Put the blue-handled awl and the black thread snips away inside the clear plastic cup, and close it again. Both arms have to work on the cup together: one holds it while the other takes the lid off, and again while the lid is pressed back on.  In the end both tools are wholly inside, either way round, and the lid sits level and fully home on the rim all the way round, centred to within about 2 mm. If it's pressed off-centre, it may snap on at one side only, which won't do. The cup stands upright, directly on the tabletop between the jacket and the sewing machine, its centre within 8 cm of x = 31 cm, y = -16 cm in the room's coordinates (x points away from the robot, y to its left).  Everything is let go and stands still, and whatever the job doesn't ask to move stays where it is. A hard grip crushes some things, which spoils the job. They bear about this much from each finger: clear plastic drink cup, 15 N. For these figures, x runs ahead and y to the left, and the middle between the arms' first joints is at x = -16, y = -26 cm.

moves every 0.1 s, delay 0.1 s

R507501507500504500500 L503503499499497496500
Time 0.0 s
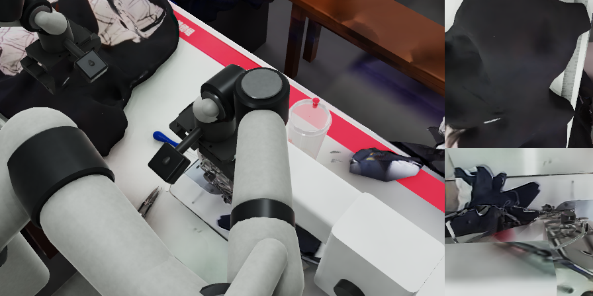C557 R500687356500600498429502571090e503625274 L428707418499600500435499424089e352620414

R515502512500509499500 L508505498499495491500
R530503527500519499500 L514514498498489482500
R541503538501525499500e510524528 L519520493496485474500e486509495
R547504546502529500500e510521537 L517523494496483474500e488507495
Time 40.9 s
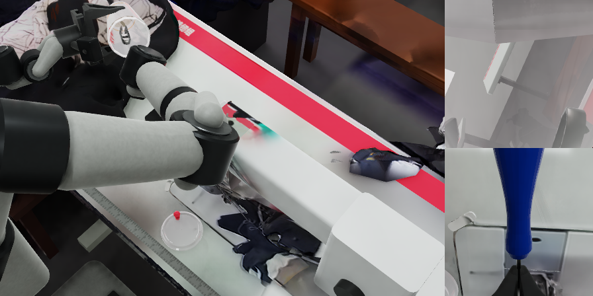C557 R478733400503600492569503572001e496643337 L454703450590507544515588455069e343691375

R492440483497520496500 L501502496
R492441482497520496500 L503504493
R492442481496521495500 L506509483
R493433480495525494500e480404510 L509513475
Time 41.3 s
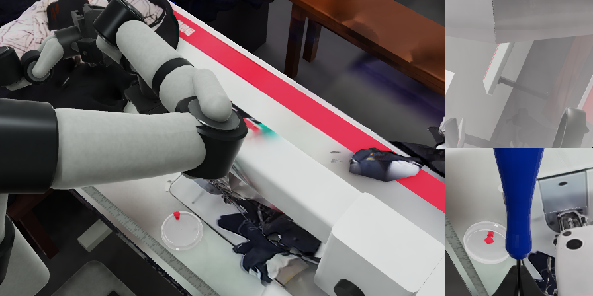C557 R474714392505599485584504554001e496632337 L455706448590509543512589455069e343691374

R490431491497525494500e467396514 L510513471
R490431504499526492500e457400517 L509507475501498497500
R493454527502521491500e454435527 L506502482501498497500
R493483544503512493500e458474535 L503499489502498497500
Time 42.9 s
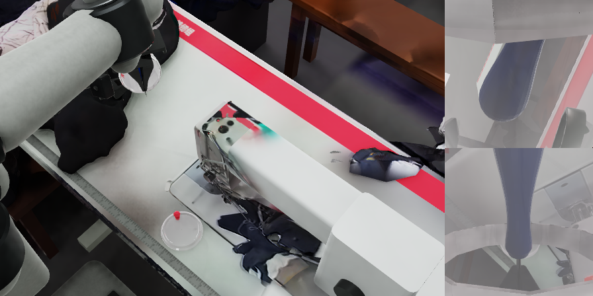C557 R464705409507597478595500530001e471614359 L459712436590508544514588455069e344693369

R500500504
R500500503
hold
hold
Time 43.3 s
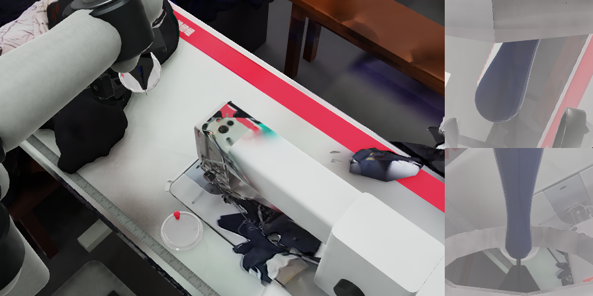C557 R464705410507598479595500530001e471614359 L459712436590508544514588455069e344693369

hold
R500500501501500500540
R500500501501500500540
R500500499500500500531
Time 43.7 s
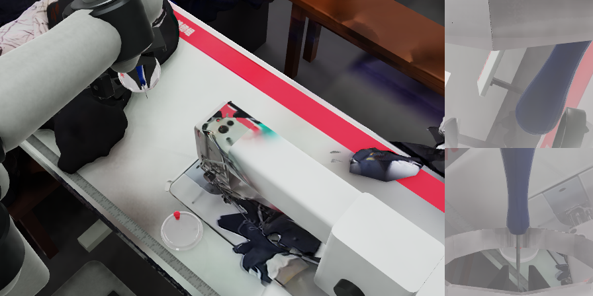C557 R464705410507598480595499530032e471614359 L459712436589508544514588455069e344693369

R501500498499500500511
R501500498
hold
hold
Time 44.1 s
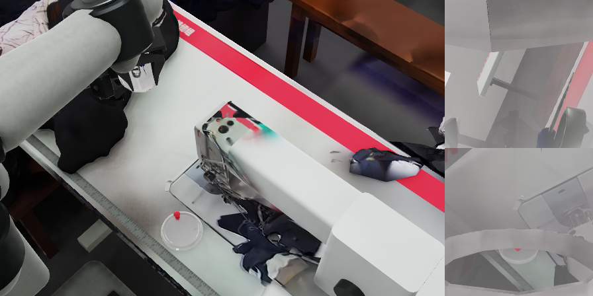C557 R464705410507598480595499530042e471614359 L459712436589508544514588455069e344693369

hold
R502498495
R503495491
R507491481
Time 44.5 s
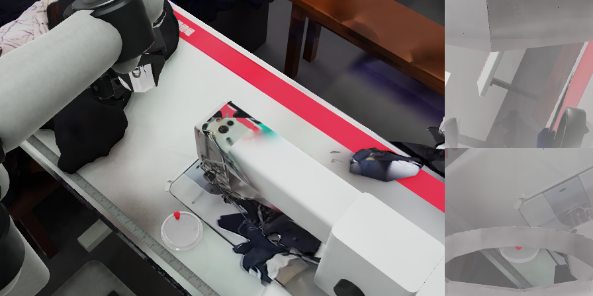C557 R464704408506598479595501530042e472611357 L459712436589508544514588455069e344693369

R511487475e502466481
R514489471502494499500e506465476
R514489472503488500500
R511500471503478502500
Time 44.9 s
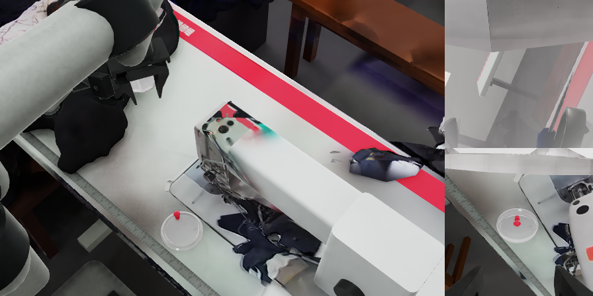C557 R468700397508598481592500539042e476602349 L459712436589508544514588455069e344693369

R513509469503471502500
R509513470503469503500
R510515470502469503500 Le502503495
R510516475502467503500 L501500501496500499500e503504494
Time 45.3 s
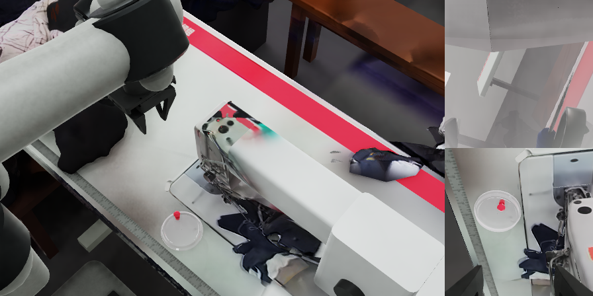C557 R471705386511599488570501571042e482598338 L459712436590508544514588455069e344694368

R507518475502466503500 L502503501492499498500
R506522475501464504500 L504506504484499496500
R506525475500462504500 L507508505477499494500
R506529475500459504500e512508485 L509508506475499493500
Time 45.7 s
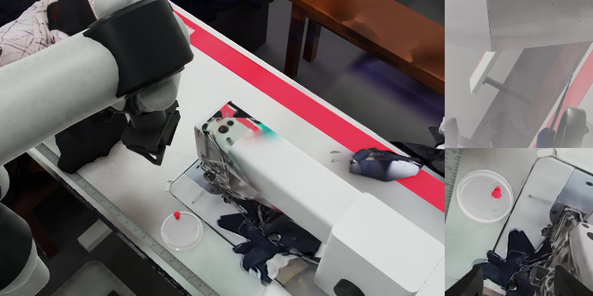C557 R475715375511599497519501598042e485595330 L460711437589507545524576440069e347696366

R504532474499458505500e517515487 L509507507474499493500
R502534473498461506500 L509507507474499492500
R504534473497463505500 L510506506474499492500
R505532482500462504500e514524499 L510507506474500492500e513505501
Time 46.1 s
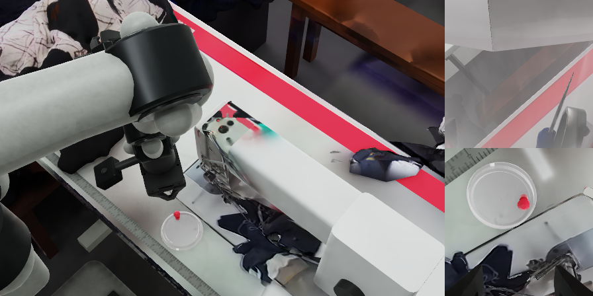C557 R478728364505600500461502592042e489600327 L463713441588512545535547419069e352699364

R502534481499461505500e517529497 L510505505474500491500e513505502
R500536480498474505500 L510505505475500492500
R501534485498485503500 L510505504476500491500
R497525495499492502500e512526496 L508503503482501493500
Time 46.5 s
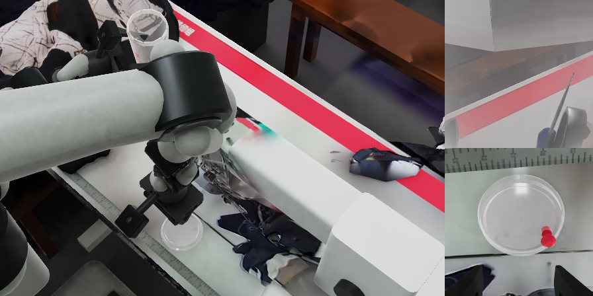C557 R480739359501600501429500570042e493609327 L467715443589516543541515410069e357701364

R495518497499497501500e513523488 L505502502488501496500
R499509495 L503500499494502498500
R501505493 L502500498498502499500
R502501498 L502500498
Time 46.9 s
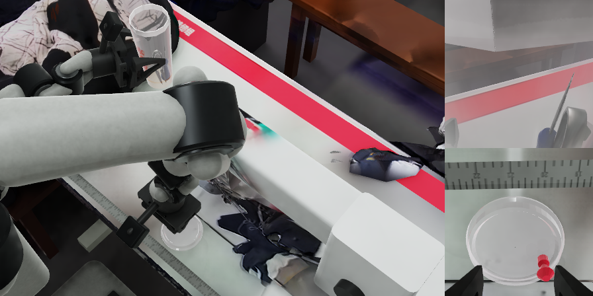C557 R477746359499600500426499567042e497616326 L468715444589517542543501410069e361702363

R502501498 L502500497
R503500498 L502501497
R502500498 L502500497
R502500499 L501501498
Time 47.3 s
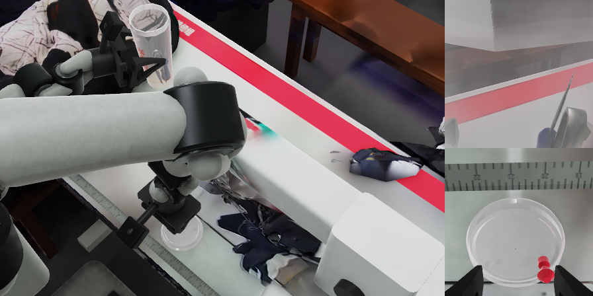C557 R477746359499600500426499567042e497616326 L468715444589517542542500409069e361702363

hold
hold
hold
hold
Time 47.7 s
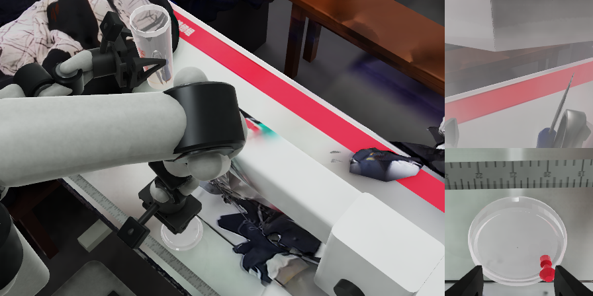C557 R478746359500600500426500567042e497616326 L468715444590517540541500409069e361702363

hold
hold
hold
hold
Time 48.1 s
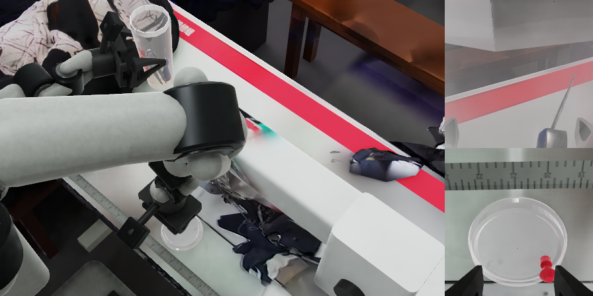C557 R478746358499600500426500567042e497616326 L468715444590517540541500409069e361702363

hold
hold
hold
hold
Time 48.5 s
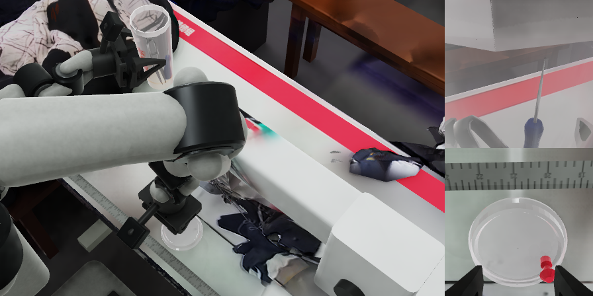C557 R478746358499600500426500567042e497616326 L468715444590517540541500409069e361702363

hold
R499503499500500500540
R499505498500500500540
R498510498500500500534e508515489
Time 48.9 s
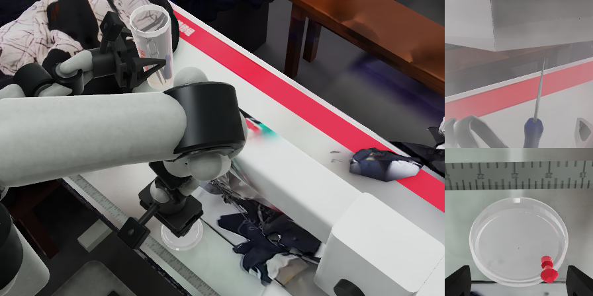C557 R478746358500600500426500567066e497617326 L468715444590517540541500409069e361702363

R496515497500500500515e510521486
R493517494500501502506
R493518492
R496512498e506517489
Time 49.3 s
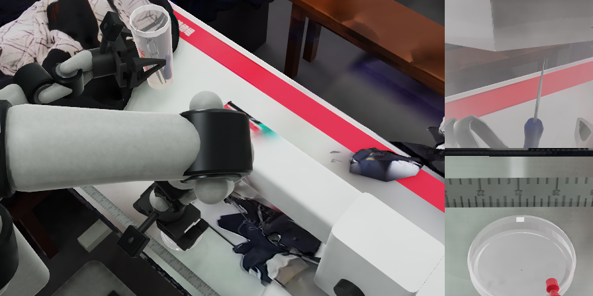C557 R477751356500600499425500566090e500623322 L468715444590517540541500409069e361702363

R496508500e507515485
R497504500
R495502497
R496500501
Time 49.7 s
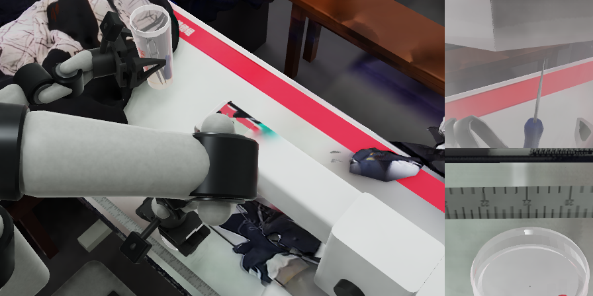C557 R478754355500600500426501567090e501627319 L468715444590517540541500409069e361702363

R497499502
R497499502
R497499502
R498499502
hold
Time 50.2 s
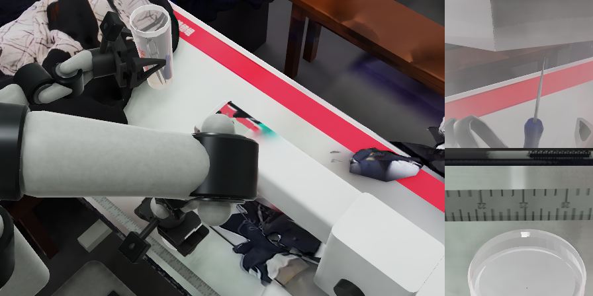C557 R477754356500600500426500567090e501628319 L468715444590517540541500409069e361702363

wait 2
R498502500
R498504500
R497509500
R497512501e503517493
R502511507e503517492
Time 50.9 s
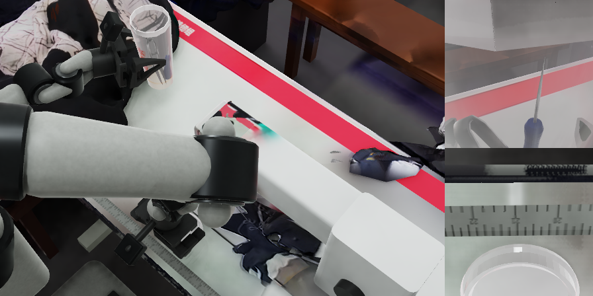C557 R474757356499600500425499566090e501630319 L468715444590517540541500409069e361702363

R507508506
R512506504
R515502512
R511501514
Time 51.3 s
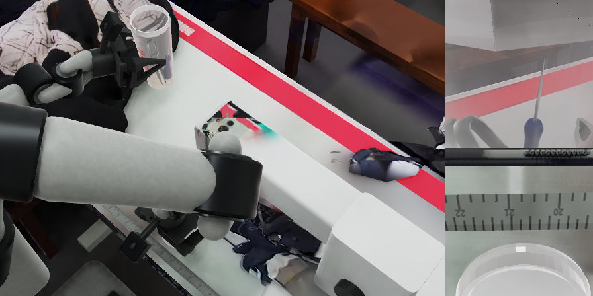C557 R477759358499600499426500567090e502634318 L468715444590517540541500409069e361702363

R509501511
R505503506
R501503502e501505498
R499502500e501504497
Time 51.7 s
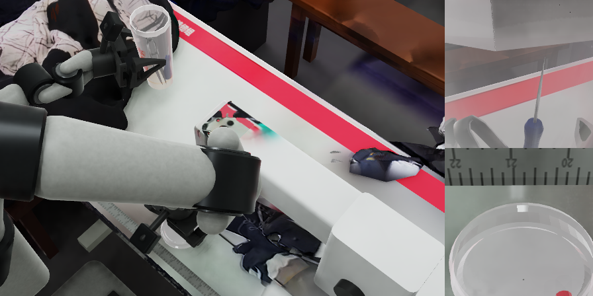C557 R480759362500600500425500567090e502635319 L468715444590517540541500409069e361702363

R501502499
R503501498
R502501498
R501501498
hold
R501500499500500499495
R501500500500500499495
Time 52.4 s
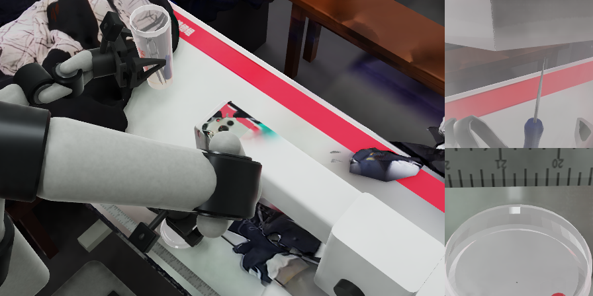C557 R480760363499600500426499567089e502636319 L468715444590517540541500409069e361702363

R501501500500500500494
R501500500
hold
hold
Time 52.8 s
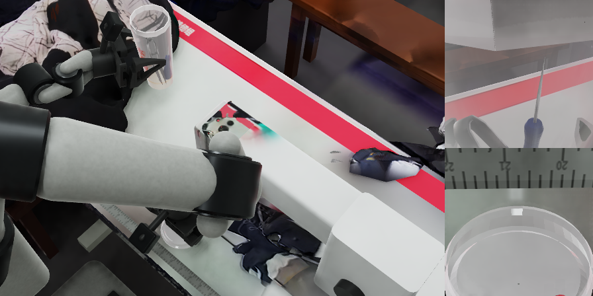C557 R480760362499600500426499567084e502635319 L468715444590517540541500409069e361702363

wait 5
R500498500
R500495500
R500489499
R500483499
R501480500
R502481498
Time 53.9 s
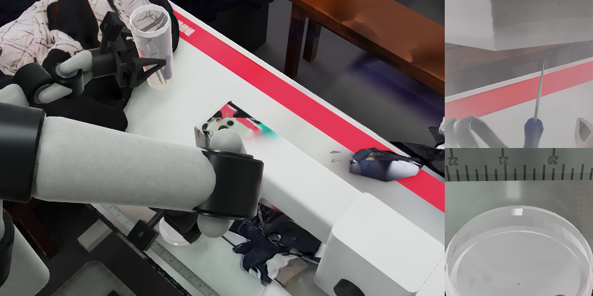C557 R480754363499600501425499566084e502632317 L468715444590517540541500409069e361702363

R501486498
R500491498
R499496497
R499499497
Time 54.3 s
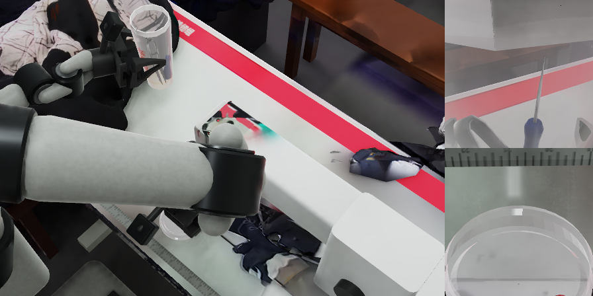C557 R481750363499600501425499566084e502628316 L468715444590517540541500409069e361702363

R499500497
R500500498
R500500498
R499500498
hold
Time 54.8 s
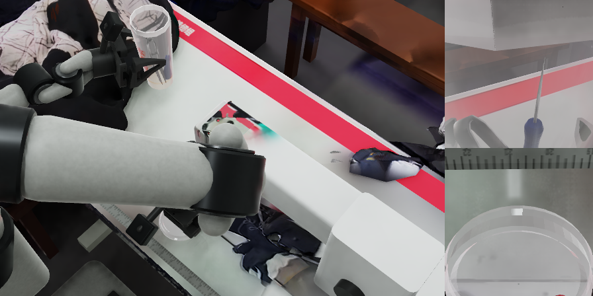C557 R480750362499600501425499567084e502628316 L468715444590517540541500409069e361702363

hold
hold
R502495498
R505491497
R513481494
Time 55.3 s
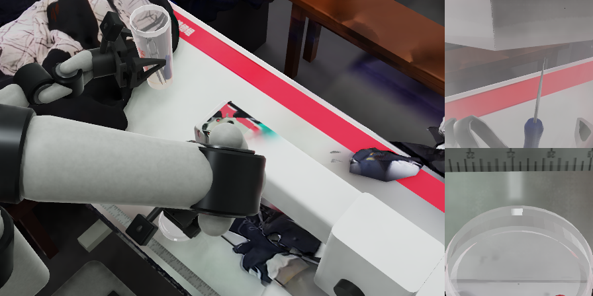C557 R481749362499600500425500566084e502625315 L468715444590517540541500409069e361702363

R519473492
R525464490
R528460490
R526458491501502499500
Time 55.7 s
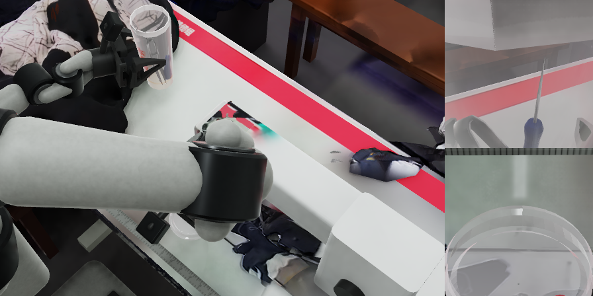C557 R488738358499600499425500566084e502617309 L468715444590517540541500409069e361702363

R524458493501503499500e493473471
R512457501501505500500e492477474
R505456510501509499500
R494454517501510500500
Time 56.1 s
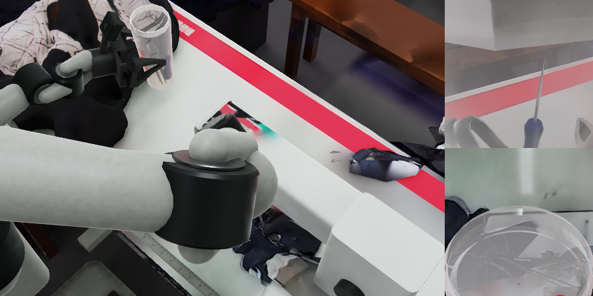C557 R495721355499600499430500571084e499606299 L468715444590517540541500409069e361702363

R492452522502511499500 Le496498505
R493456523501512499500 Le496498505
R494460524501512499500
R496467529502512498500 L499499502
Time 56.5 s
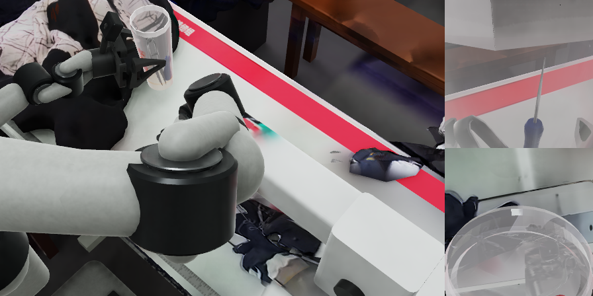C557 R490702364498600499443500582084e495598297 L468716444590517539540499408069e360702364

R496473532501512498500e501498506 L500499501
R497482538500512499500e506504517 L500499502
R495490541501512500500 L499499502
R497501542500512500500 L505502497
